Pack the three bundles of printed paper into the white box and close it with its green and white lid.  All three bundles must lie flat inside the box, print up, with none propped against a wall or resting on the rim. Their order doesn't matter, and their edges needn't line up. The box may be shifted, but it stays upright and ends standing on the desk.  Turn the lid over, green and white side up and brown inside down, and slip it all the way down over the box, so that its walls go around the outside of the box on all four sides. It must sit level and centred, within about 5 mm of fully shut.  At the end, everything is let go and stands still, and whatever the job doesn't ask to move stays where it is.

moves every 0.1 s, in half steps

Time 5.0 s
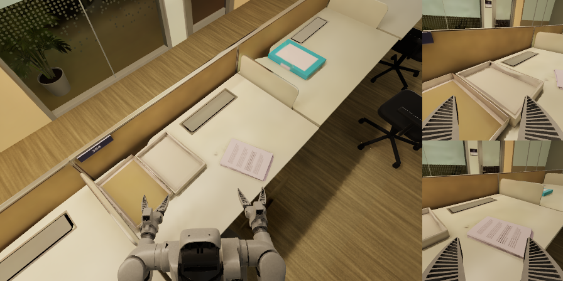C558 R545810365493536593600501507119e535763205 L418816357497540591600499503119e422757196

R497508526496498498500
R494516552492496494500
R490516592489494487500
R489518616487492485500
R484514639485490483500e554692725
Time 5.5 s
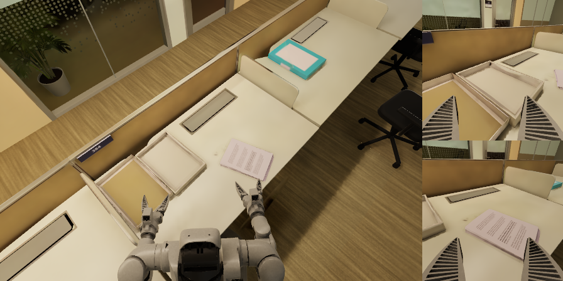C558 R542818381491548588599495512119e542789226 L418816357497540591600499503119e422757196

R483512649485490483500
R489514654485490481500e546602762
R493514656493490482500
R500498596493496488500
R496506588486496489500e646466673
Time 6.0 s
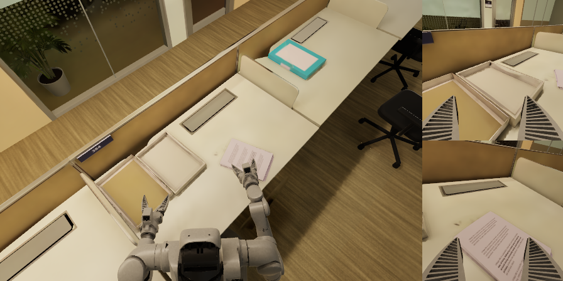C558 R537823411490556582597486521119e552808274 L418816357497540591600499503119e422757196

R487528612477494485500e664438718
R505538652469494477500e650414767
R518540687465494470500e617388796
R540536712465496466500e583364798
R562522727471500467500e546346774
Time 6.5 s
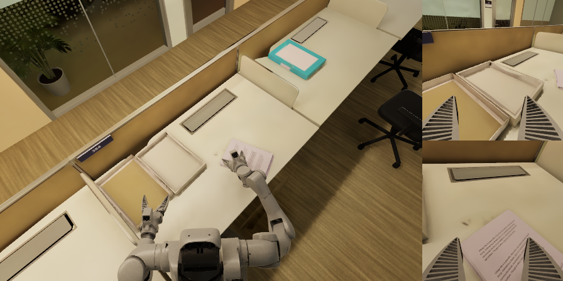C558 R525838432487572568592482536119e565798309 L418816357497540591600499503119e422757196

R566512723479504469500e508344731
R553508707485502475500e469352689
R536500678491502484500e443372644
R515494651494500490500e415392610
R499490606
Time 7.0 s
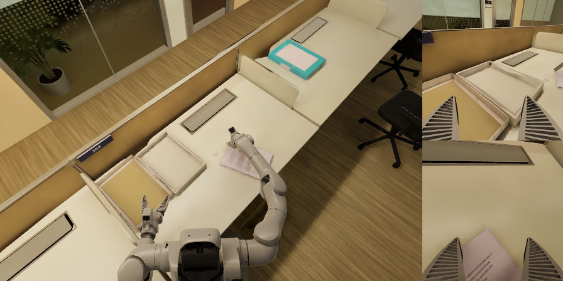C558 R532848469499582557587473540119e557772345 L418816357497540591600499503119e422757196

R487488569500498498500
R488496534
R491486518
R496492506
hold
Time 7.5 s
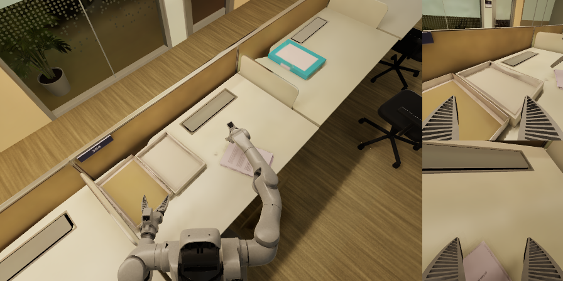C558 R531847475499582557587472541119e548766350 L418816357497540591600499503119e422757196

hold
R500516504
R500532504
R498532500
R496528498
R498526498
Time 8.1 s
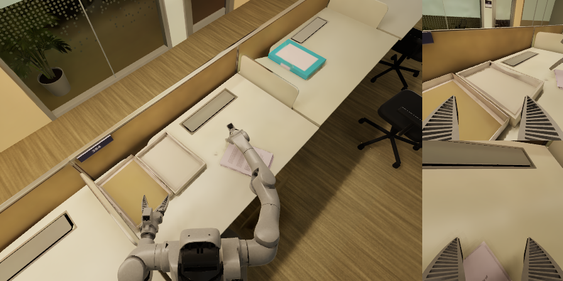C558 R531853476499582557587472541119e546767349 L418816357497540591600499503119e422757196

R500524498
R500516498
R502512496
R506510494
R508510492
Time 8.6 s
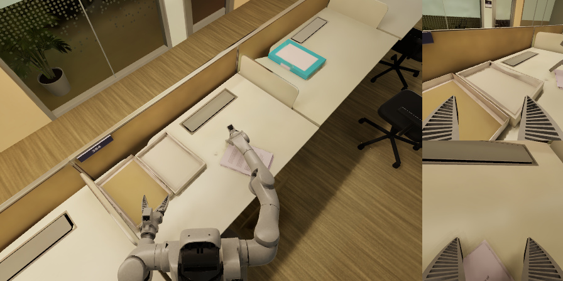C558 R531855476499582557587472541119e545768349 L418816357497540591600499503119e422757196

R510510494
R510510494
R510508494
R508508494
R508508494
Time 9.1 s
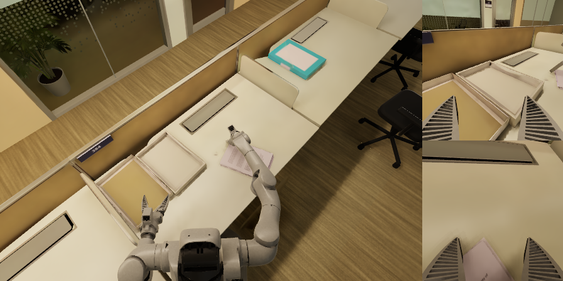C558 R532856475499582557586472542119e547769348 L418816357497540591600499503119e422757196

R506506496
R506506496
R506506496
R506506496
R506506494
R508506494
R506506496
R506506496
R506506496
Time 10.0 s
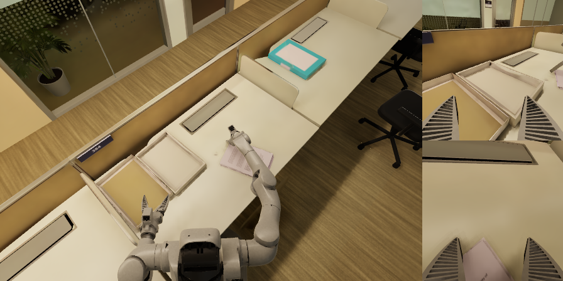C558 R532856475499582558587472542119e548769348 L418816357497540591600499503119e422757196

R506506496
R506506496
R510506494
R514504491
R521506489
R523506487
R525506485
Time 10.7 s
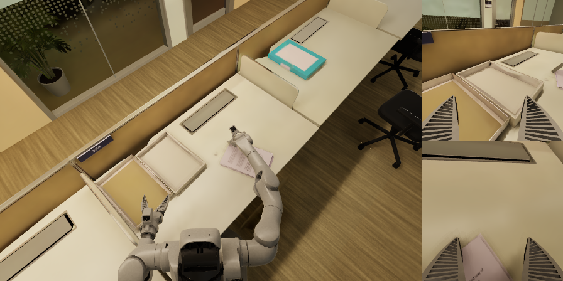C558 R535856474499582558586472542119e551770347 L418816357497540591600499503119e422757196

R525508485
R525508485
R529508483
R531508481
R531508481
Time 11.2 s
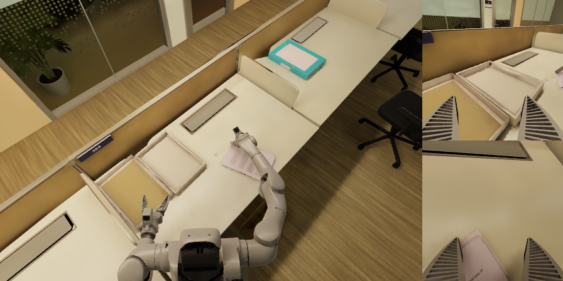C558 R540856472498581558587472542119e557771345 L418816357497540591600499503119e422757196

R531508481
R531508483
R531508483
R529508481
R529508481
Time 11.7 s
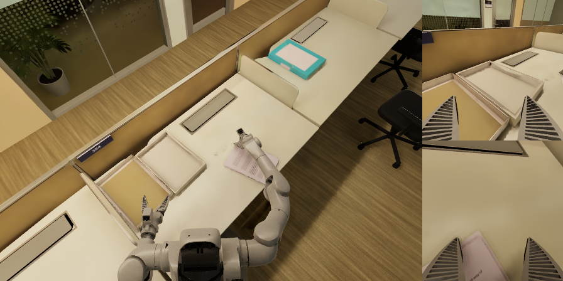C558 R546856469499581558587472542119e563772342 L418816357497540591600499503119e422757196

R529508481
R529508481
R527508481
R529508483
R527508483
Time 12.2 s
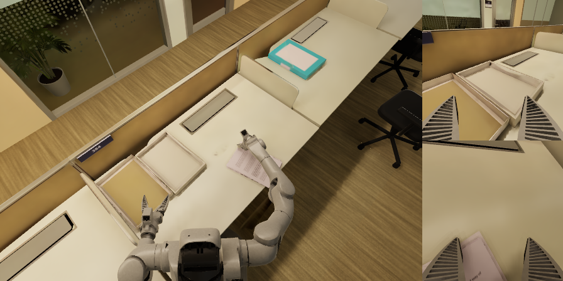C558 R552856467499581558587472541119e569773340 L418816357497540591600499503119e422757196

R527506481
R527508481
R527508481
R525508481
R525508481
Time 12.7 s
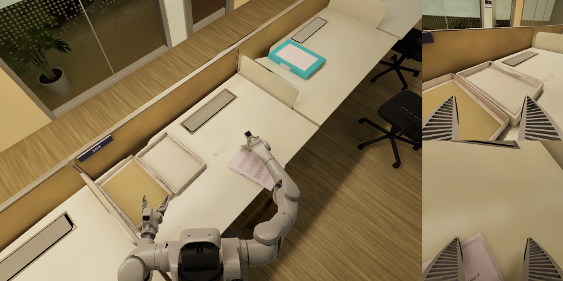C558 R558856464499581558587472541119e573773337 L418816357497540591600499503119e422757196

R525508483
R527508483
R527506483e515510483
R527506481e515510483
R523512479
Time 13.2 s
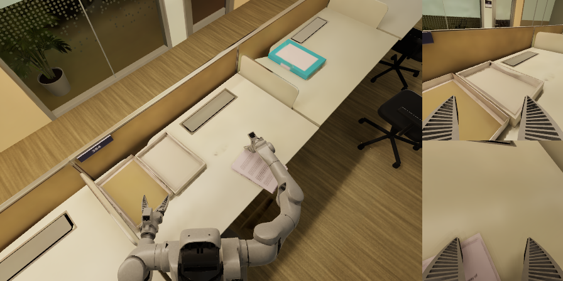C558 R563856462499581558587472541119e577774334 L418816357497540591600499503119e422757196

R517510485
R517508487
R517506487
R517506487
R511506488
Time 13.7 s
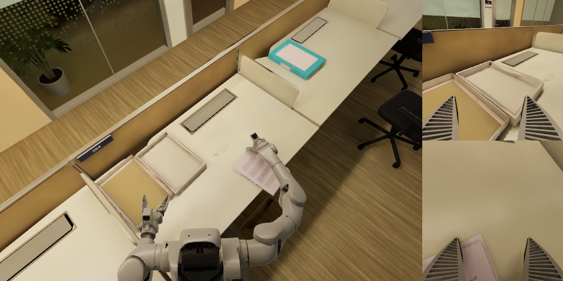C558 R567856460499582558587472541119e580774333 L418816357497540591600499503119e422757196

R510506490
R511508488
R513506489
R513506489
R508506490
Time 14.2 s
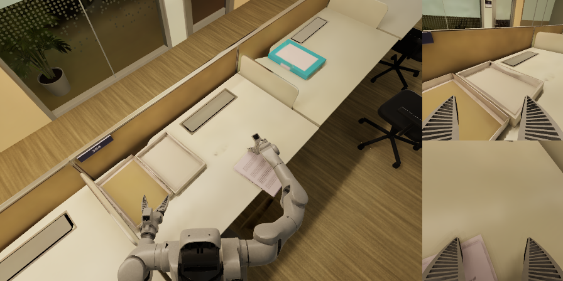C558 R569856459499582558587472541119e581774332 L418816357497540591600499503119e422757196

R504506492
R500506492
R500506494
R500506494
R500506494
R500506494
R500506494
R500506496
R500506496
R500506496
R500506496
R500506494
R500506494
R500506496
R494498498
R490488500
R486466501
R482442507
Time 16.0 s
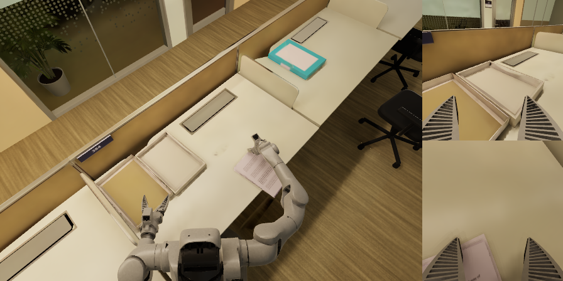C558 R567854458499583556587473542119e583773330 L418816357497540591600499503119e422757196

R494436494503506512461
R507444470503512522461
R536476418500520536481
R547492384498526550500
R564510363496528554500
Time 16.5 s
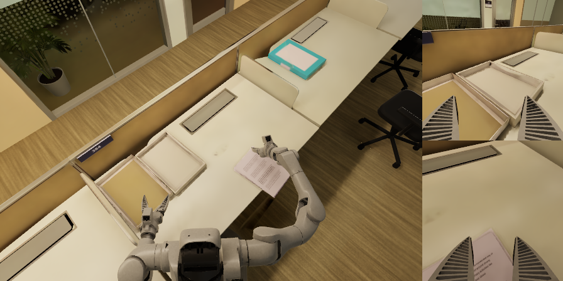C558 R570840443479578560596505527078e596771315 L418816357497540591600499503119e422757196

R565516355496530554500
R565520351496530554500e564466327
R563522343493530558500e530496325
R556524318493534572500e502528312
R569524297490540582500e483542297
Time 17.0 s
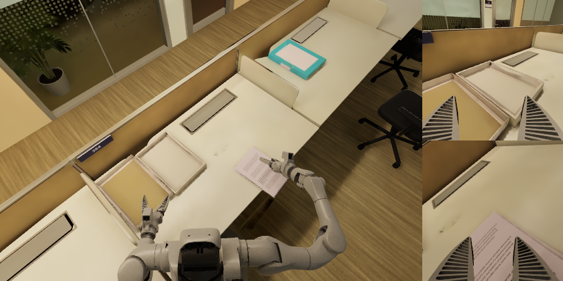C558 R578836419460564566588546509078e607769283 L418816357497540591600499503119e422757196

R586522282490546588500e467544294
R596526276488548586500e457536306
R579552311487540571500e454526362
R550556370492528554500
R534548421498522544500
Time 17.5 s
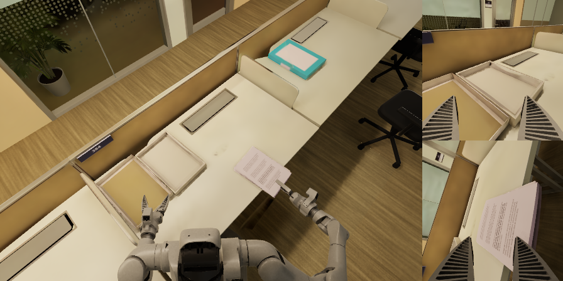C558 R593842380450539577545588485078e599777252 L418816357497540591600499503119e422757196

R531554441498522538500
R530560457498520536500
R528566465500520536500
R527552479501516526500
R522536491503512520500
